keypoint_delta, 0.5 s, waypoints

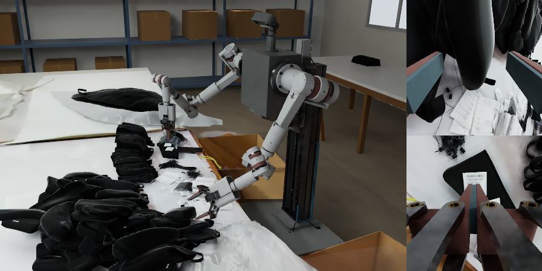R -185 765 2061, 3 100 7, -95 0 30, 0. L -35 772 1324, -74 61 27, -38 -72 58, 68. Camera 884, 0 34 94, 100 0 0

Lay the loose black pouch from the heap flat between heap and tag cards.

R500502500500500500500500500 L485514508503505496497494504
